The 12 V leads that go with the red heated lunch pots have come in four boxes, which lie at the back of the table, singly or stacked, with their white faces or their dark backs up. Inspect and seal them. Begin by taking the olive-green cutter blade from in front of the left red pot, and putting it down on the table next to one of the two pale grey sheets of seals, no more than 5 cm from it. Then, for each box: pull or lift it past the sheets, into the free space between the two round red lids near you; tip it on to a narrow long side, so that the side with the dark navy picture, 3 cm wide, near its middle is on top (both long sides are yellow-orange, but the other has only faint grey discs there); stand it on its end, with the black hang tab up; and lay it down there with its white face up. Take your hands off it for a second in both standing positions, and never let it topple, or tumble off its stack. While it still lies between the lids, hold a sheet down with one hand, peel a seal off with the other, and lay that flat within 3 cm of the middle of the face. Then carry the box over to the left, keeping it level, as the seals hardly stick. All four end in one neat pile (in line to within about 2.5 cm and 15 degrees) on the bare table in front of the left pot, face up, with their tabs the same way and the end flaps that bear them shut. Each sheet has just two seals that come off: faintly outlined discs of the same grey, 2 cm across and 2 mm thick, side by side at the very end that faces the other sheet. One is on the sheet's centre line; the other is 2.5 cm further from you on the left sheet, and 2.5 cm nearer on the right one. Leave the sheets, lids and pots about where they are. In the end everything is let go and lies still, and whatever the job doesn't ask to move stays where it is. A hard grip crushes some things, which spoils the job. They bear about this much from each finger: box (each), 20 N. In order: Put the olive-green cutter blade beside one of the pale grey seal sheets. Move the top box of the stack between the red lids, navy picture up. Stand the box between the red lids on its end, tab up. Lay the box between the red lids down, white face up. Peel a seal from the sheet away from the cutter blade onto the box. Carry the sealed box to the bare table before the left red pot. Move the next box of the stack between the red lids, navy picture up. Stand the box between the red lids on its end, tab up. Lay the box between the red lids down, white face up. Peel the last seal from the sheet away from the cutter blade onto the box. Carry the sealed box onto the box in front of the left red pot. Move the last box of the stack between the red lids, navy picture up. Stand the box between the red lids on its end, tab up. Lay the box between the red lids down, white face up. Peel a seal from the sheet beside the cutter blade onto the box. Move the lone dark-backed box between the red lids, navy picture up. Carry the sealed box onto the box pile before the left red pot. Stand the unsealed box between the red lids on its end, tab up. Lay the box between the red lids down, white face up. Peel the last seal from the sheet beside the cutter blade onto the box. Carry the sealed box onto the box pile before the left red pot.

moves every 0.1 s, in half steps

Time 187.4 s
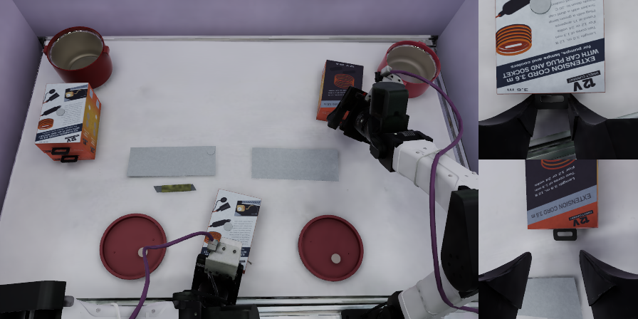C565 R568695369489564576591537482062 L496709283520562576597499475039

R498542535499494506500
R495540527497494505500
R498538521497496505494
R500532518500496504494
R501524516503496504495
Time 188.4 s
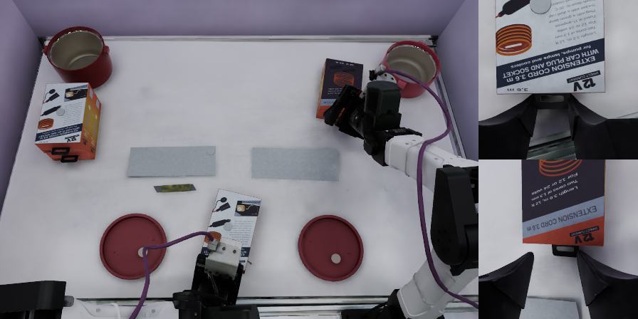C565 R567701376487561578590540484056 L496709283520562576597499475039

R504550502492496503500
R504552497490496502500
R504552493488498501500
R504552488487498500500
R505552487487498500500
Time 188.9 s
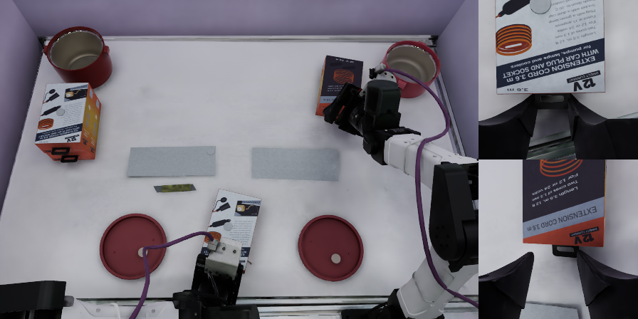C565 R567701377487559579590541485056 L496709283520562576597499475039

R505552487487498500500
R505552487487498500500
R504550484487498500500
R504544484487498500494
R505542482487498500494
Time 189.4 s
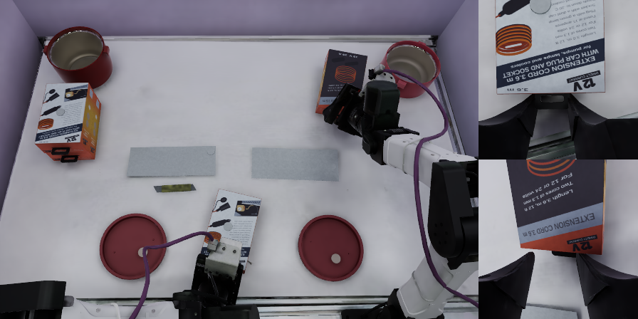C565 R567702378486560579590541485052 L496709283520562576597499475039

R505542482487498500488
R502536483488498501488
R499534484488496501488
R496532482489496499490
R496530482489496499494
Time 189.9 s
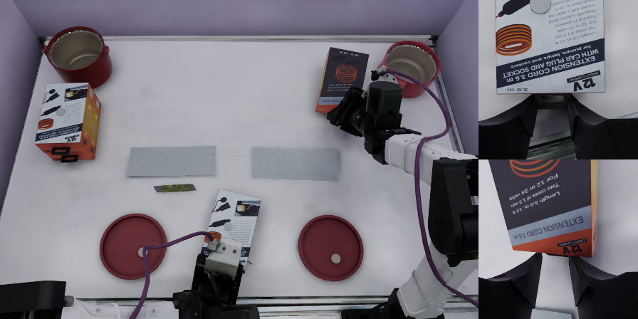C565 R569704378487560579590541483033 L496709283520562576597499475039

R495530484489496499500
R493528483489496499500
R493526483489496499500
R495526484491496500500
R495526484491496500500
R495526484491496500500
R494526486491496500500
R495522488491496500500
R497520492491496500500
R497518496491496500500
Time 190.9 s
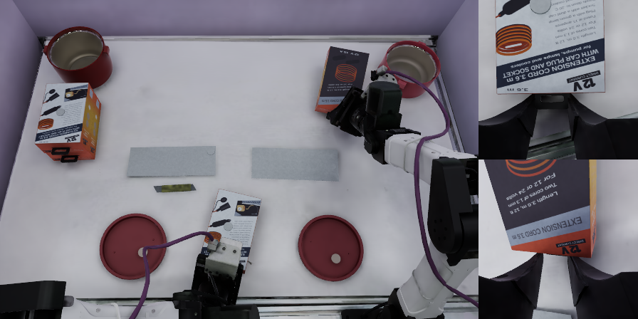C565 R569704378487561579590541483031 L496709283520562576597499475039

R499516497491496500500
R500510500492498498500
R502494505
R501478512
R504472513
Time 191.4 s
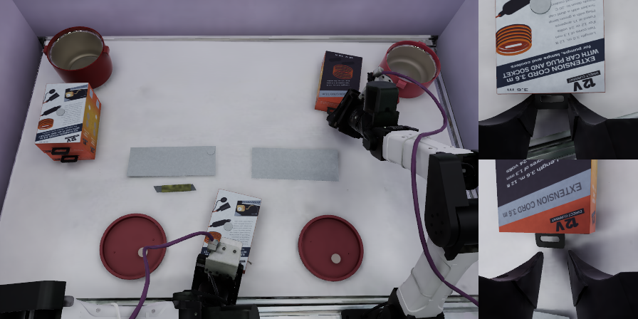C565 R569707378486565574590540482031 L496709283520562576597499475039

R503460513504498497514
R503448513504500497514
R498436508503500495526
R498424504504502493517
R497414501505504491513
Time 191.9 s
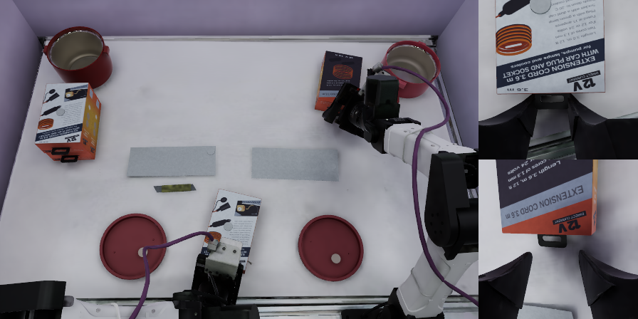C565 R569706377486570571590538479061 L496709283520562576597499475039

R497406496505506489500
R496408500509506491500
R496416504513506493500
R498436508513504496500
R502450510513504497500
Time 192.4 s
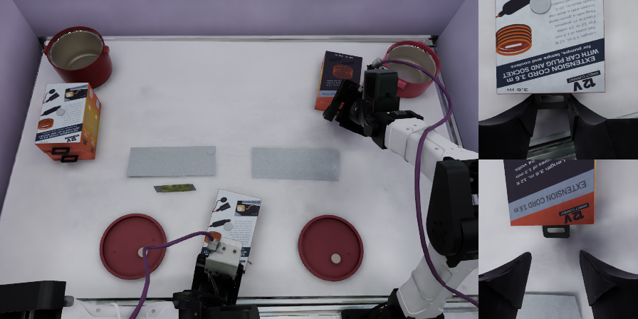C565 R568702376490572568591534477062 L496709283520562576597499475039

R501450512514504498500
R500450513514504498500
R500448513514504498500
R500448513514504498500
R498448513514502498500
R498450513514502498500
R498450513514502498500
R498454513512502499500
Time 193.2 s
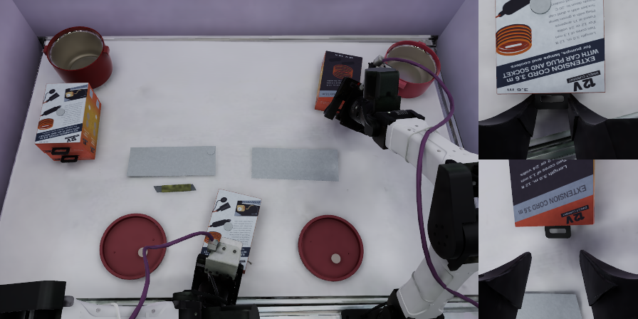C565 R568698376491570571591534477062 L496709283520562576597499475039

R499468511509502500500
R500488509
R499502502
R499506502
R499506502
R499506502
R499506502
R499506502
R499506502
R500506500
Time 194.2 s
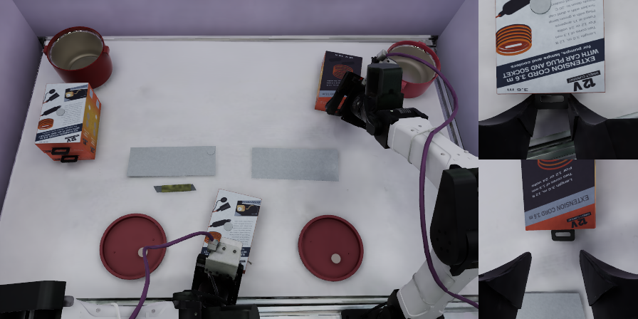C565 R568695377492568573591535478062 L496709283520562576597499475039

R498506499
R498506499
R498508499
R499508497
R499508497
R499508497
R499508497
R500518504499498502500
R501530512503496504500
R502542519504496506500
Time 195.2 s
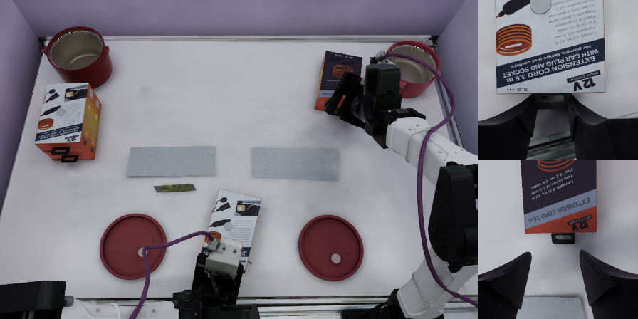C565 R568697379492567574591535478062 L496709283520562576597499475039

R503546520504496506500
R505538512504496506500
R504534506502496505500
R507528504
R511528501
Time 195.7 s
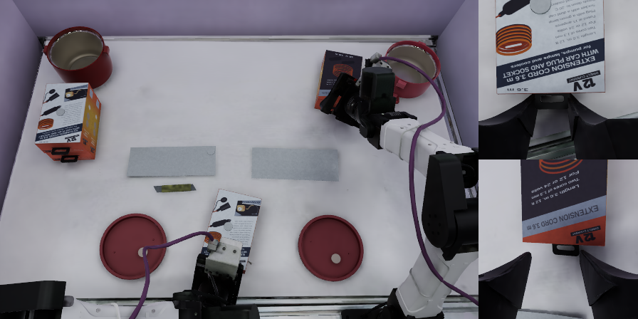C565 R566701383488564576591538482062 L496709283520562576597499475039

R511536496
R513542493493498501500
R512548490491500500500
R513550488489500499500
R513554487488500501500
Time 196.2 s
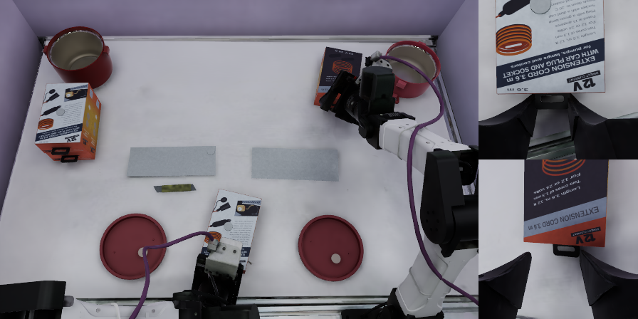C565 R566701385488560579590540483062 L496709283520562576597499475039

R513558482487500500500
R514556480485500499500
R514556476483500498500
R515556474482500500500
R515556474482500500500
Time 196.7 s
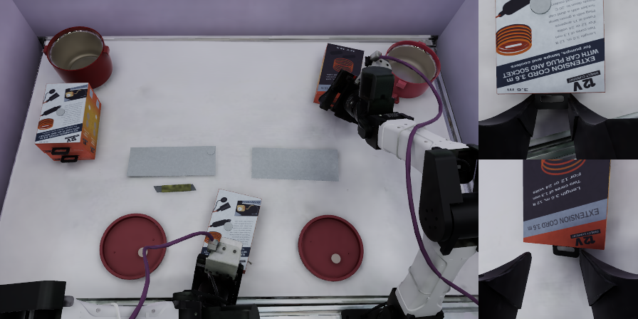C565 R566701386488559580590540484062 L496709283520562576597499475039

R514556473482500500500
R514556473480500499500
R514556471480500499500
R514556471480500499500
R514552473480500499500
R515550474480500499500
R515542479480500499500
R513536482480500499500
R513528487480500499500
R514520489483500498500
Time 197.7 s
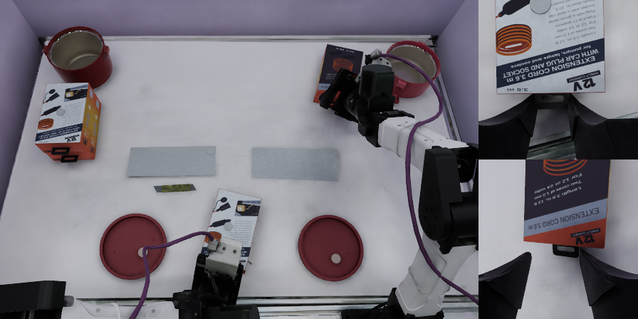C565 R566701387488560579590540484062 L496709283520562576597499475039

R513512487483500498500
R513504487485500499500
R513498487487500500500
R513488491491500500500
R513488493494500499500
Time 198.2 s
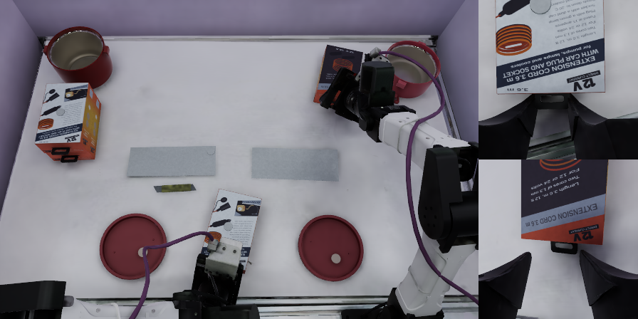C565 R567701386488564576590539481062 L496709283520562576597499475039

R512488495
R511488496
R513486497
R512484499
R511484501
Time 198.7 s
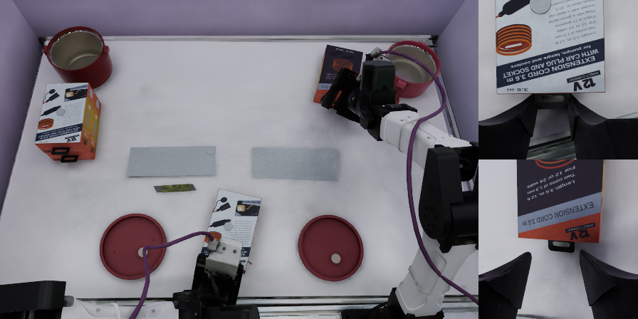C565 R568701386489566574590538480062 L496709283520562576597499475039

R507486499
R501488498
R498488499
R497488501
R497486501
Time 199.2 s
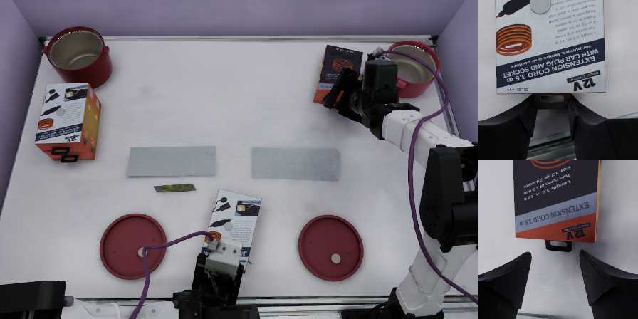C565 R568701385488567574590538480062 L496709283520562576597499475039

R499488502
R499490502
R499496502
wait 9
R501506503
R501508503
R500518504
R498526508
